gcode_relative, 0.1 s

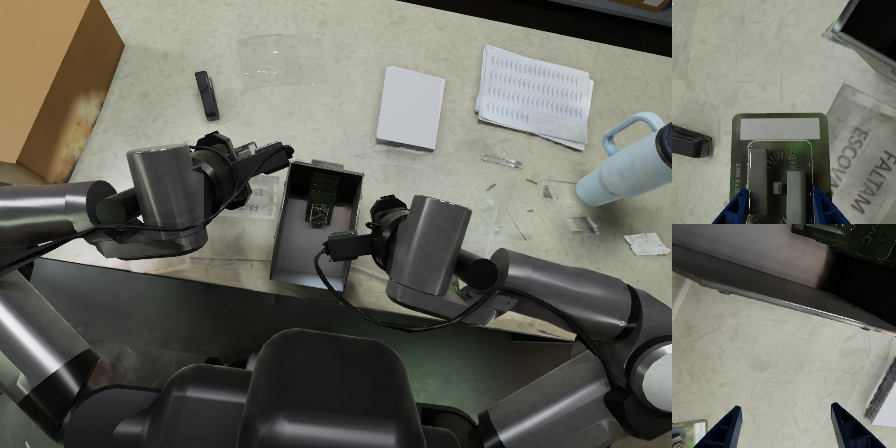R 352 -121 169, 36 0 -93, 87 37 33, 47. L 421 164 169, 58 -7 -81, -72 -51 -47, 32. Camera 144 16 846, 28 -6 -96, 15 -98 11

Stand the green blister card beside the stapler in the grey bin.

T1 G91 G1 X-2.3 Y-14.5 Z-3.2 A2.3 B1.9 C-7.5 S47.2
T2 G91 G1 X-1.6 Y-7.9 Z7.3 A4.2 B-0.5 C-5.6 S21.8
